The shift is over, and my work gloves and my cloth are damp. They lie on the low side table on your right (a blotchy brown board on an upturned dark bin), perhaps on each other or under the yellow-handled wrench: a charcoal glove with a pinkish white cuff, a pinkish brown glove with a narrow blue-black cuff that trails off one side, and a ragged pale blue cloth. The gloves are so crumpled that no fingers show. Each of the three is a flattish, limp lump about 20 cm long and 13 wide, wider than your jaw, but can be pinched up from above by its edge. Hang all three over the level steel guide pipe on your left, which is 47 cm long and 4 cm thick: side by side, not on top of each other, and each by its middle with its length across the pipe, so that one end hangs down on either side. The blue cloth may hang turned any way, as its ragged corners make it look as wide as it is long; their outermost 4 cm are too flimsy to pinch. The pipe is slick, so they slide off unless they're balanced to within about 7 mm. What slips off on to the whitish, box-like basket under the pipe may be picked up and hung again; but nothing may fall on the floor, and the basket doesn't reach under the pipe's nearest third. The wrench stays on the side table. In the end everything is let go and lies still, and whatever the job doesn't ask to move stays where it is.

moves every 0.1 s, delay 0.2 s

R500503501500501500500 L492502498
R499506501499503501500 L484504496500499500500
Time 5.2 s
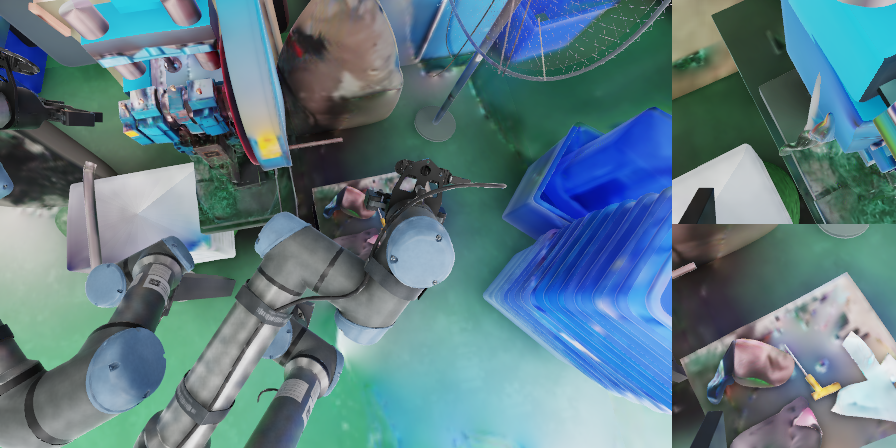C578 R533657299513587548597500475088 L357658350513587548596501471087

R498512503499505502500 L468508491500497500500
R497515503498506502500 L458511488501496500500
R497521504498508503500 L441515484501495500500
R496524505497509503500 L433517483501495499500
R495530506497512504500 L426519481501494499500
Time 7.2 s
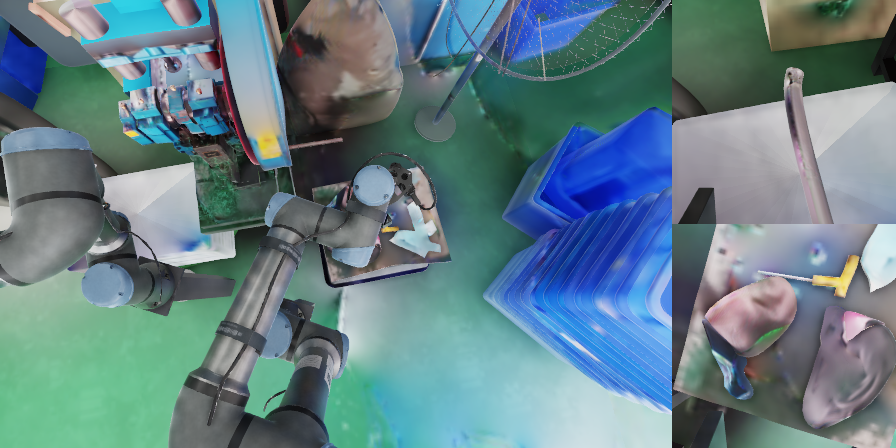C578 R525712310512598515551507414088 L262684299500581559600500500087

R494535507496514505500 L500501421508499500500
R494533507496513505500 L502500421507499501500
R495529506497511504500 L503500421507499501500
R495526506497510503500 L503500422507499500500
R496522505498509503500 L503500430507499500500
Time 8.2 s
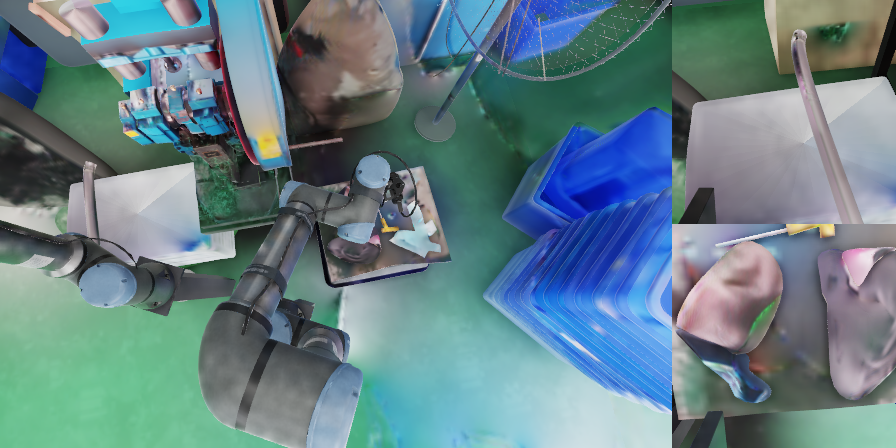C578 R520740316501600501515500401088 L261685232498564576600500502087

R499503502 L500500490
L500500495
hold
hold
R499508503 L503507495503499501500
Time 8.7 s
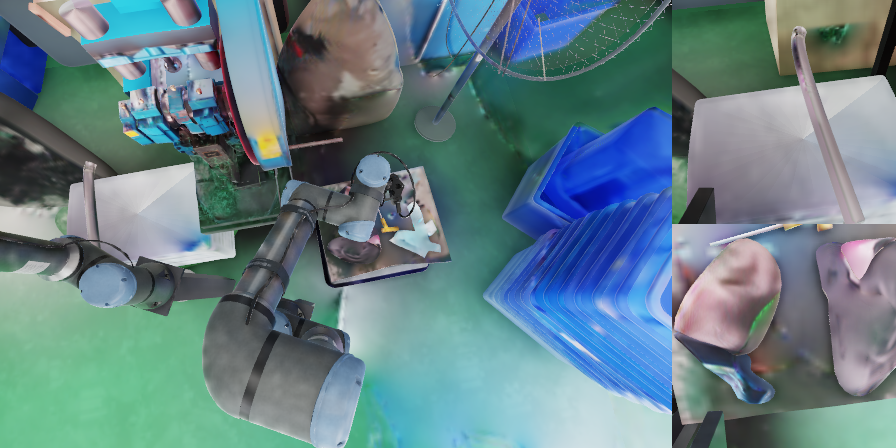C578 R519743316500600500511500401088 L261685225498563577600500502087

R499517505 L507514491505498501500
R497537509500502500487 L515530482510495502500
R495550511500504500487 L521539477512494502500
R493568514500505500475 L528553469516492504500
R492575516500505500487 L531559466518492504500
R492581517499505500475 L534565463519491505500
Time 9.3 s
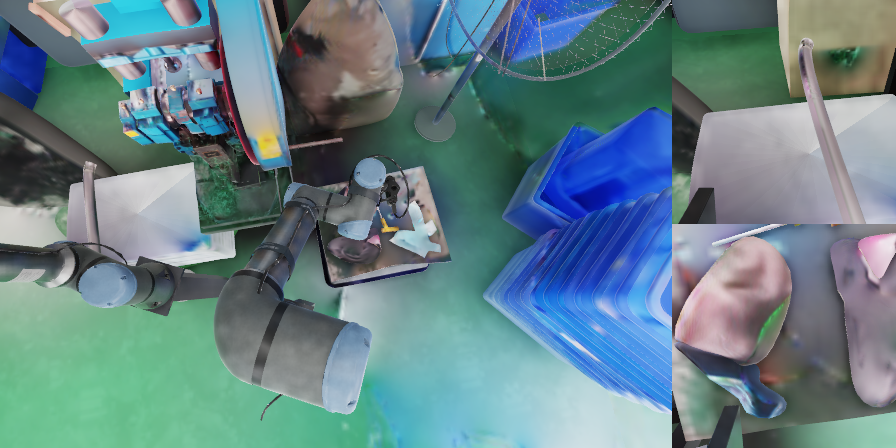C578 R518756320500600500507500400075 L267696218492553584600502509087

R492581518499506500486 L534565462519491504500
R495576513500504500483 L534565462519491505500
R496569510500503500495 L534565462520491505500
R498556504 L534565463520491505500
R498548502 L534564462520491504500
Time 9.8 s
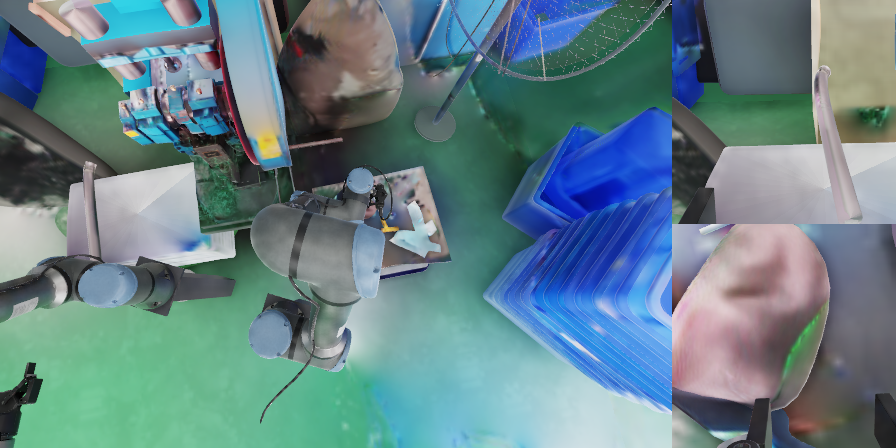C578 R515788327500600500500500400049 L280722203478528593598504522087

R500533500 L531559464518492504500
R500524500 L528554467516493504500
R500511500 L523544474513494503500
R500505500 L520537478511495502500
L514525485508496502500
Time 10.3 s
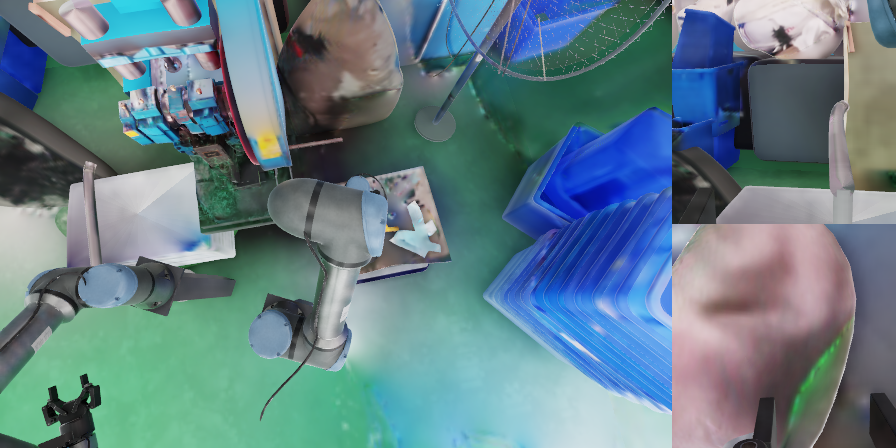C578 R515808328500600500499500400045 L296752185464496593593502536087

L510519488506497502500
L504509495503499501500
L502504497
hold
hold
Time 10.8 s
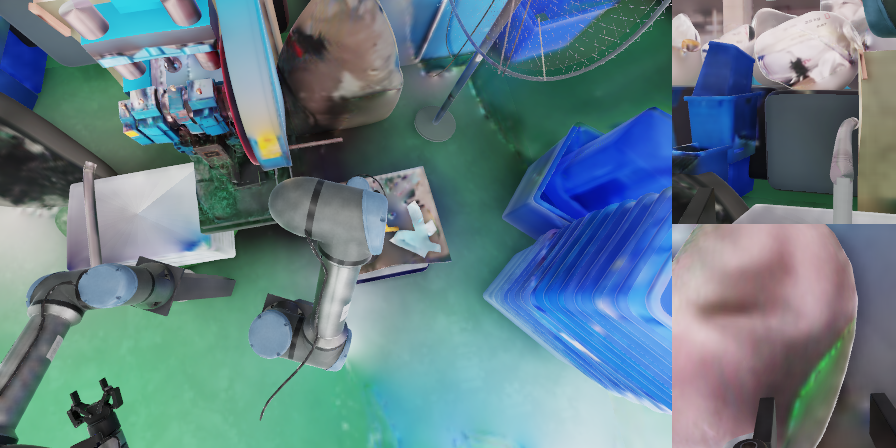C578 R515809328500600500499500400045 L301761179459485590591500541087

hold
R500502500
R499503500
R499503501
R499502501
R500502501
R499503500
R500502500
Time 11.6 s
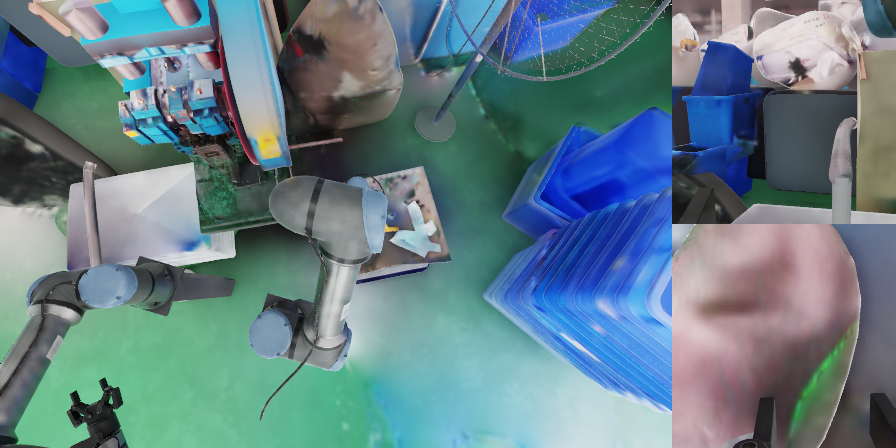C578 R515810328500600499499499400045 L301761179460486590591500541087

R499502500
R500502500
R500503500
R500503501
R500503500
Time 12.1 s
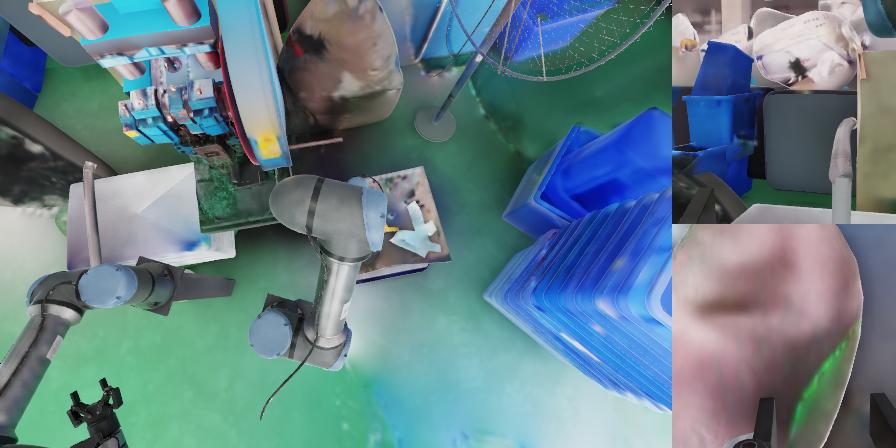C578 R515811328500600499499499400045 L301761179460486590591500541087

R500503501
R500502500
R500502500
R500502500
R500503500
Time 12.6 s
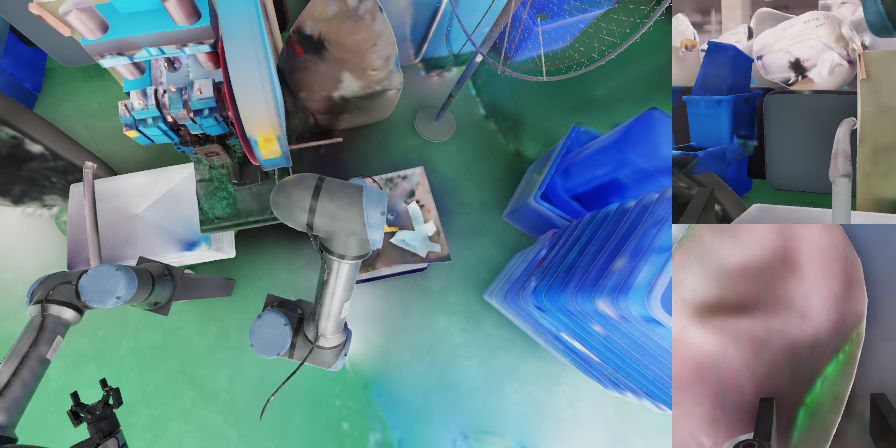C578 R515812328500600499499499400045 L301761179460486590591500541087

R500503500
R500503500
R500503500
R500503500
R500500500
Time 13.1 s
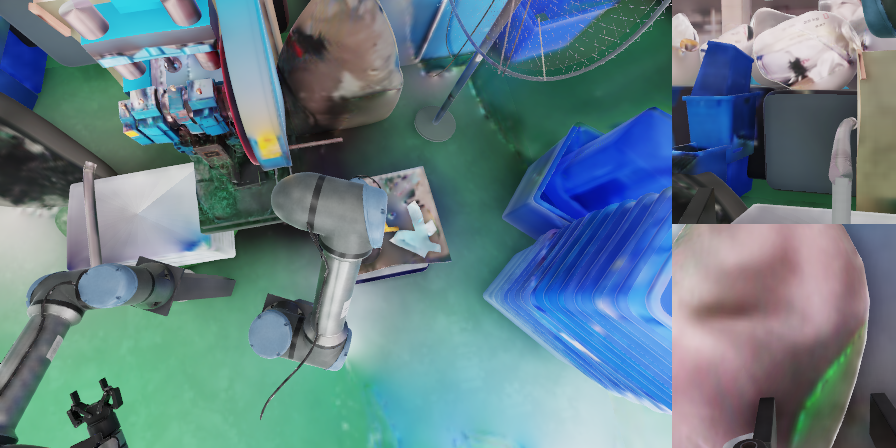C578 R515813328500600500499500400045 L301761179460486590591500541087

R500500500
R500499500
hold
R500499500500500500460
R500499500500500500460
R500498500500500500460
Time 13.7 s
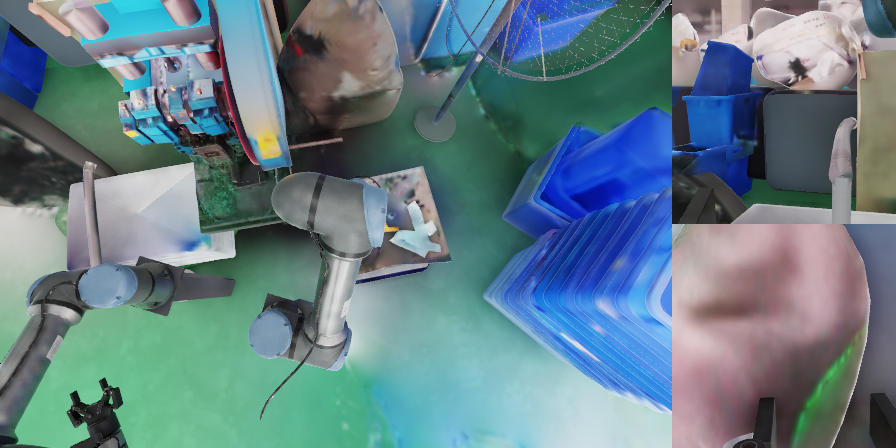C578 R515814328500600499499499400044 L301761179460486590591500541087

R500498499500500500471
R500498500500500500486
R500499500500500500491
R500500500500500500491
R500500500500500500491
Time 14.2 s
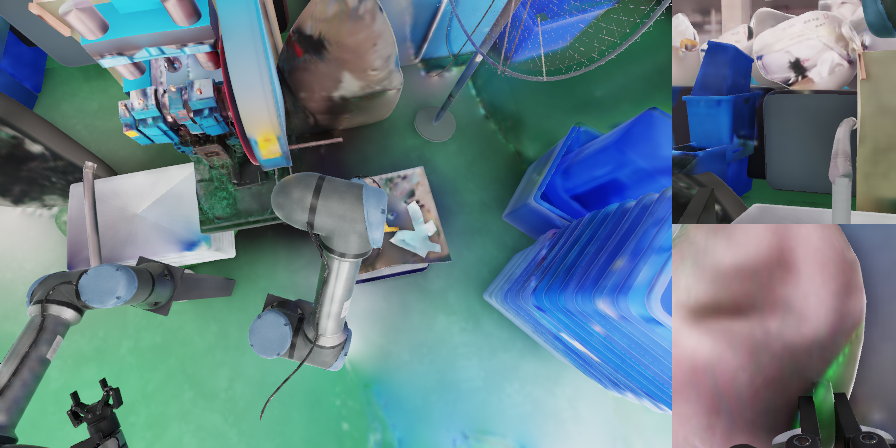C578 R515813328500600499499499400010 L301761179460486590591500541087

hold
R500490502500498500491
R500480503500496500491
R500460505501491500491
R500449505500488500491
R500435503500485500491
R500432501500484500491
R501433494501477500491
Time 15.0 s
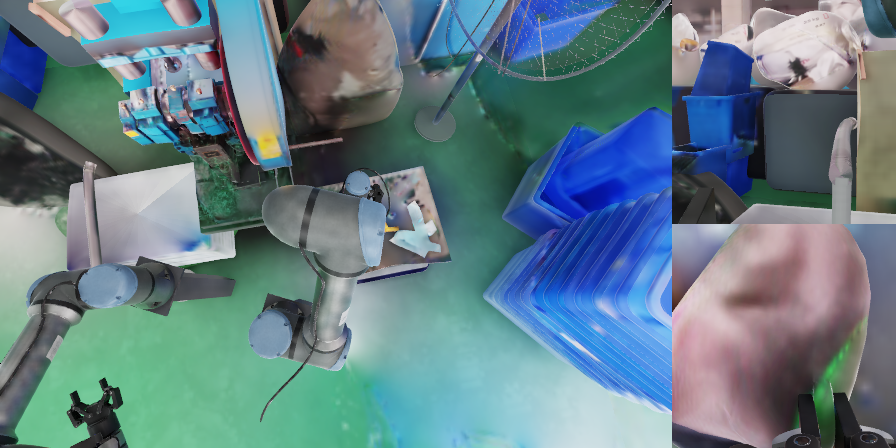C578 R515799330500600500511500401010 L301761179460486590591500541087

R501439488500471500490
R502443478500465500490
R502444473500462500490
R502445468500460500490
R502446467500460500490
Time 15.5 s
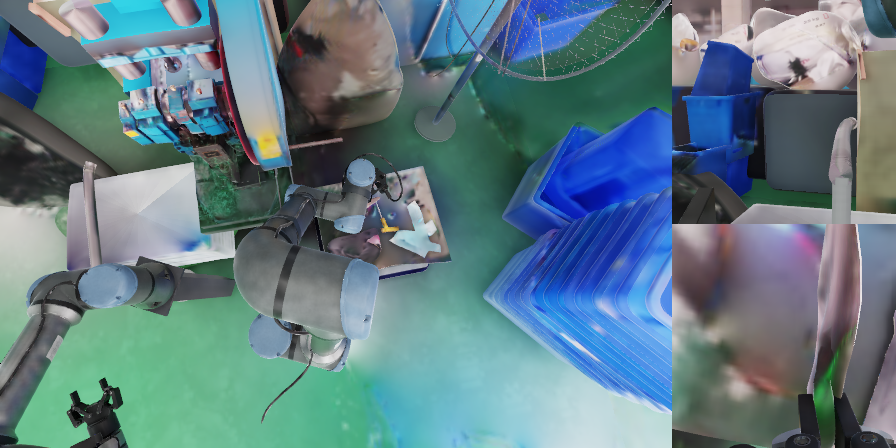C578 R515770325500600500551500414010 L301761179460486590591500541087

R501446467500460500490
R501446468500460501490
R498446471499460500490
R496445474500461500490
R492444477500460500490
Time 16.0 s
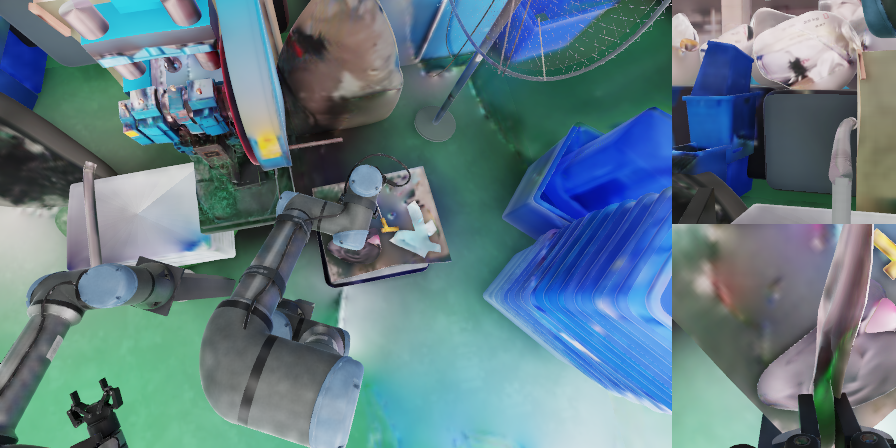C578 R516747312500600500589500455010 L301761179460486590591500541087

R489443479500460500490
R485441482500460500490
R482439484500460500490
R478437488500460500490
R474436491500460500490
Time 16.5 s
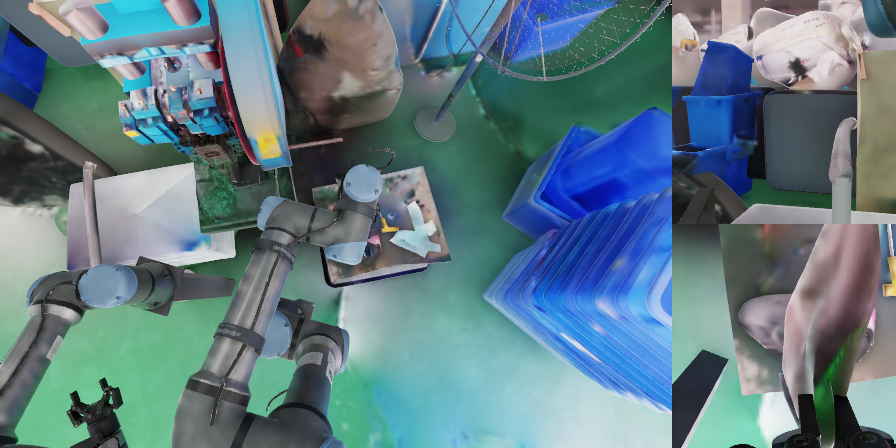C578 R511719301500600500597500523010 L301761179460486590591500541087

R470437494500460500490
R467439496500460500490
R462445496500460500490
R459449496500460500490
R453455495500463500490
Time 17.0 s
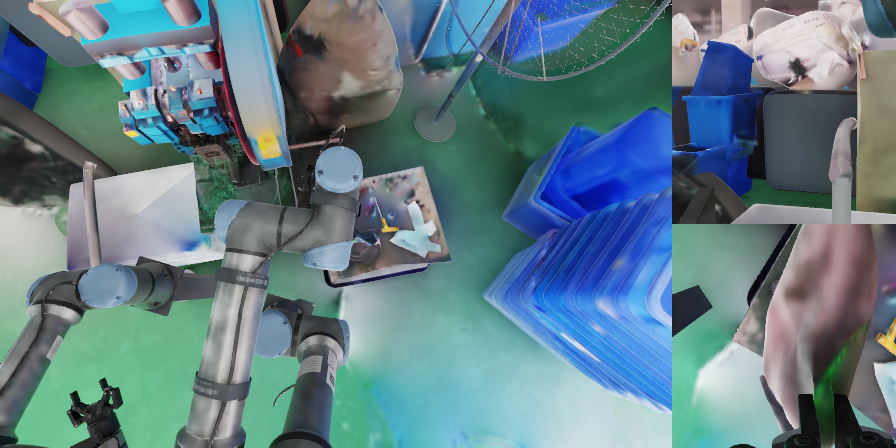C578 R498691297500600500565500576010 L301761179460486590591500541087

R448458495500466500490
R435465493500476500490
R426469492500484500490
R418479491500491500490
R416486491500491500490
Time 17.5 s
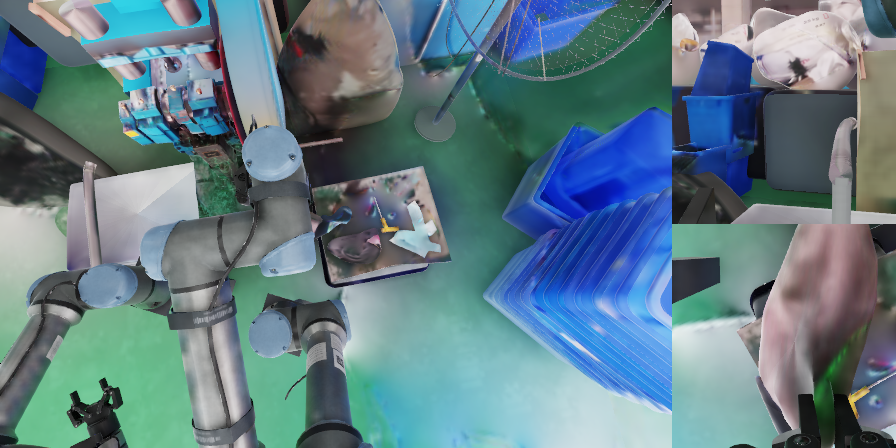C578 R478672295500600500521500598010 L301761179460486590591500541087

R415493490500491500490
R415495490500491500490
R415496491500491500490
R414497492499491500490
R414501495500491500490
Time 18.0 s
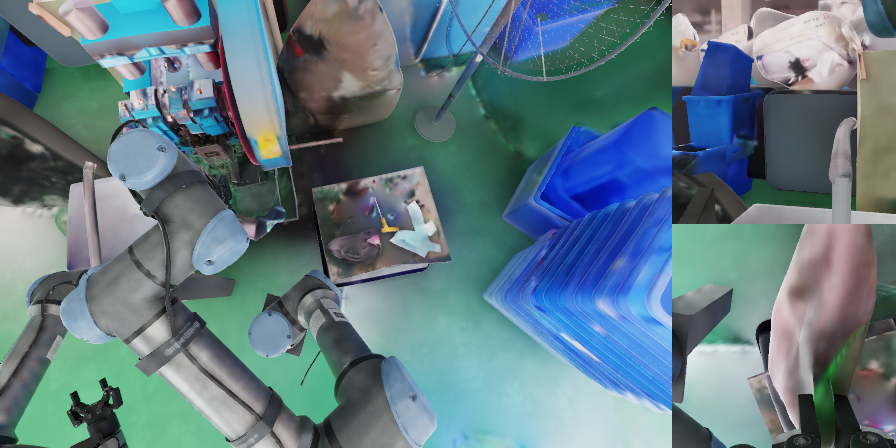C578 R436666290500600500505500600010 L301761179460486590591500541087

R414504497500491500490
R414510502500492500490
R415513505499493500490
R416520510498495500490
R418523512498496500490
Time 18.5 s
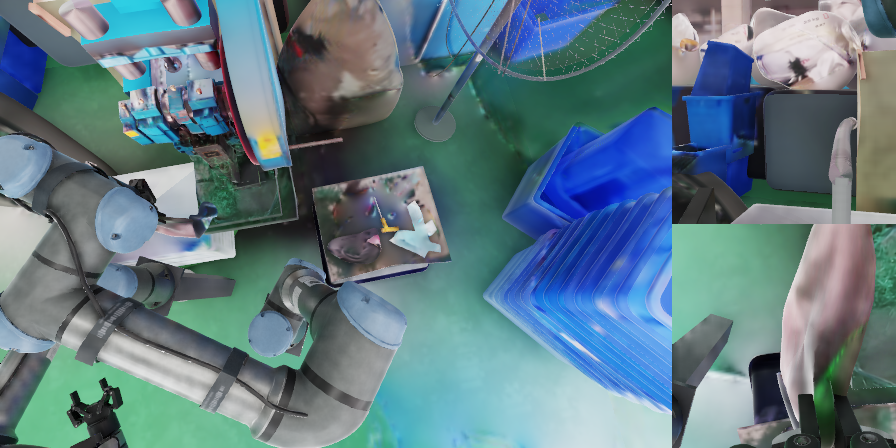C578 R397667289500600500491500600010 L301761179460486590591500541087

R420529517498497499490
R422533519498497499490
R424537520497497499490
R425539519497496500490
R426541517498497500490
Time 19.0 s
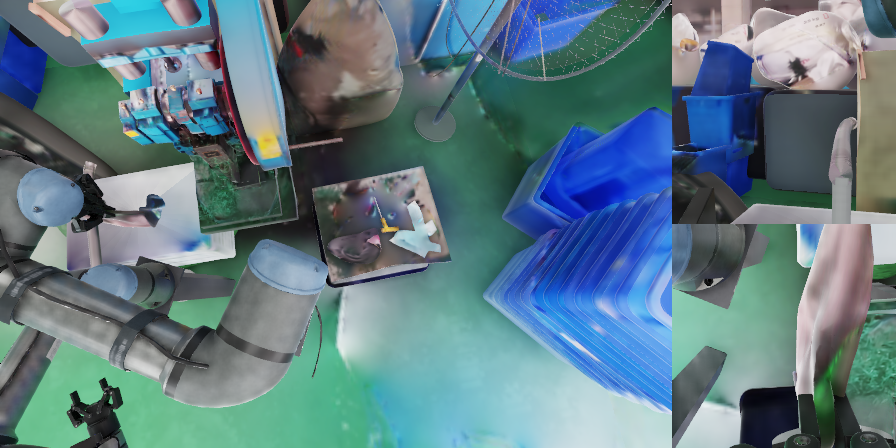C578 R361679296501600497485503599010 L301761179460486590591500541087

R426542515498497500490
R426545510
R426546508
R428549503499500499490
R429550502
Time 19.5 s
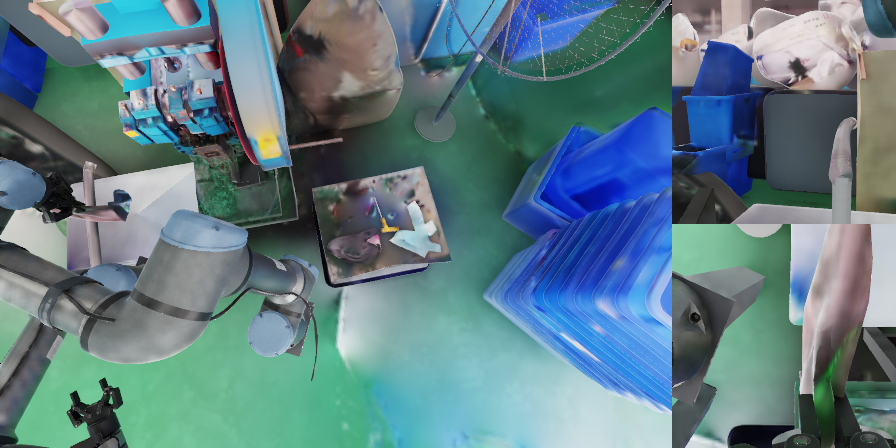C578 R327698303501600494480506598010 L301761179460486590591500541087

R430552498
R430552497499500500490
R436549495
R441545495
R453538496499500500490
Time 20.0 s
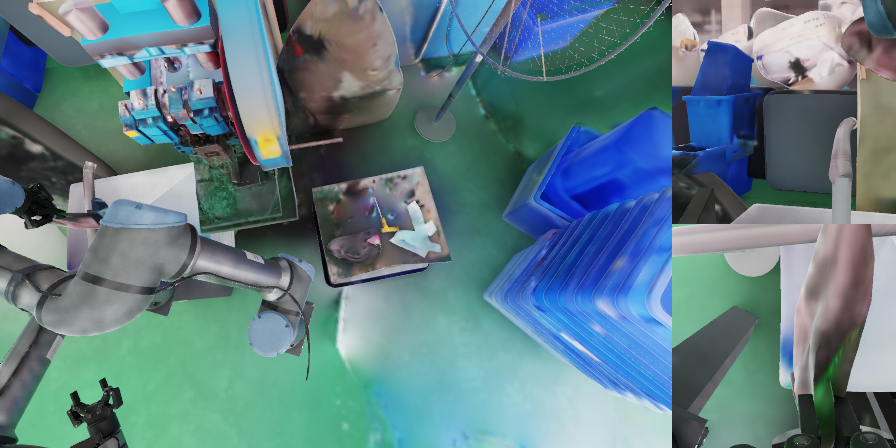C578 R296720303501600493480507598010 L301761179460486590591500541087

R459532497
R473523498
R479517498
R491510499
R496505499
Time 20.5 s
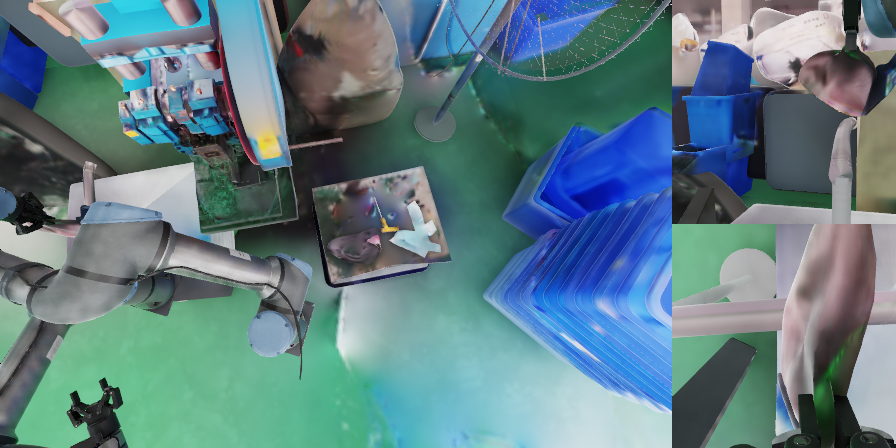C578 R277733302501600492480508598010 L301761179460486590591500541087

R500502499
R500502499
hold
R500502500
R500502500
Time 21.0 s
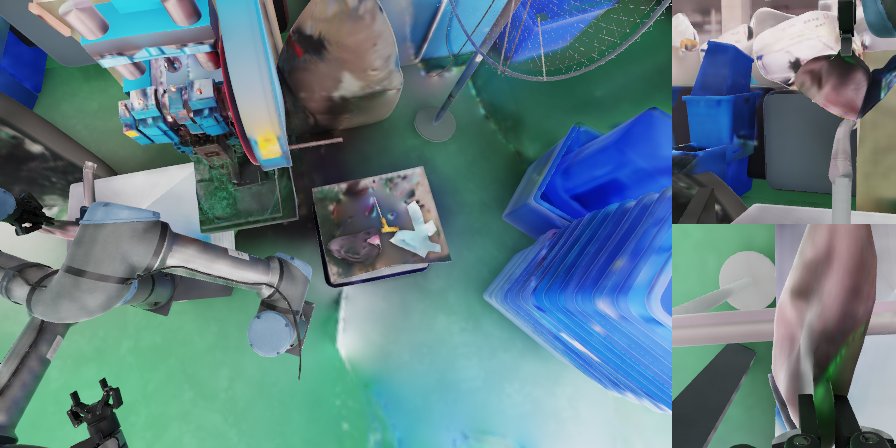C578 R275735302501600492480508598010 L301761179460486590591500541087

hold
hold
hold
hold
hold
